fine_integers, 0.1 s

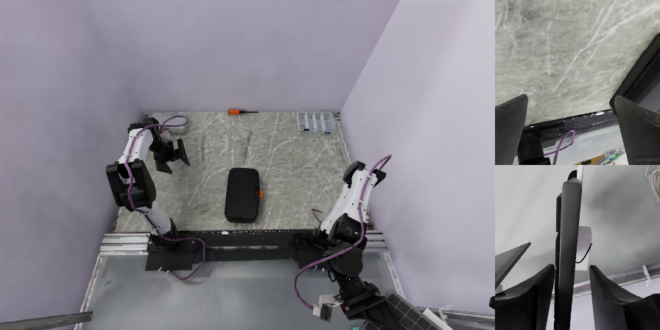R -254 -339 328, -90 -41 -13, 25 -24 -94, 36. L 303 293 127, 11 -34 -93, 25 -90 36, 88. Camera -187 13 955, 51 -2 -86, -2 -100 2
-25410,-33851,32786,-13729,-15069,16333,3578,30264,29314,12658,27547,3841,935,8779

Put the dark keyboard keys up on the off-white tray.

-23088,-32471,33160,-14572,-14853,16542,3961,30254,29309,12653,27548,3843,915,8812
